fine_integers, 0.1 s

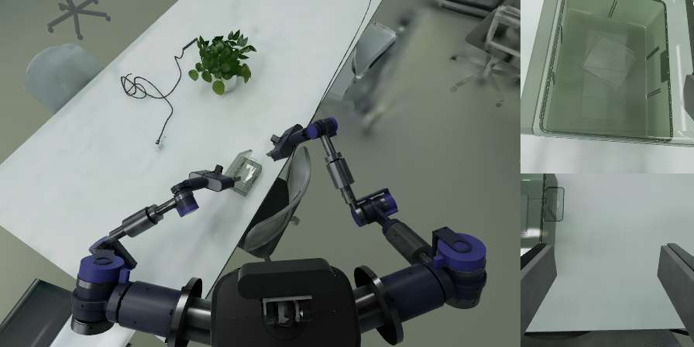R 651 -34 125, 32 45 -84, 84 -55 3, 54. L 535 162 113, 50 -48 -72, -46 -85 25, 89. Camera -91 33 1286, 47 0 -88, -5 -100 -2
65070,-3406,12469,-24488,-13404,-7520,5367,53525,16152,11317,25436,-5157,8799,8949

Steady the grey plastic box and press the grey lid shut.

65183,-3550,12690,-24466,-13395,-7523,5413,53716,16125,11585,25418,-5146,8858,8963
